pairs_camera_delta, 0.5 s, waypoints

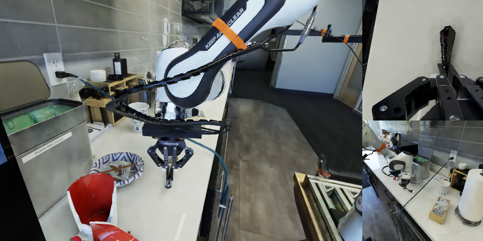R -32 160 547, -4 98 21, -100 -4 2, 9. Camera 387, 5 -91 -40

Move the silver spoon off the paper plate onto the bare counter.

position x=-7 y=+2 z=+5 rotation rx=+0.8 ry=-0.3 rz=+1.1 grip=-9
